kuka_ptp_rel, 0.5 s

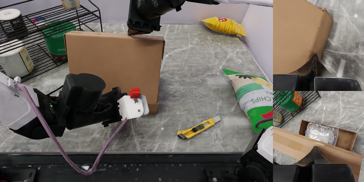R joints 45 85 75 -28 15 34, 315 -22 236, 73 36 -58, 21 -93 -31, 0. L joints -65 89 23 39 -11 34, 198 -4 56, 54 -72 -44, -79 -24 -57, 0. Camera -148 -18 495, 68 -4 -73, -2 -100 3

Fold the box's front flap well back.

R: PTP_REL {A1 15.03, A2 -5.09, A3 1.08, A4 -10.61, A5 14.27, A6 7.70}
L: PTP_REL {A1 0.14, A2 -0.08, A3 -0.12, A4 0.09, A5 0.23, A6 0.29}
L: GRIP(0.1)
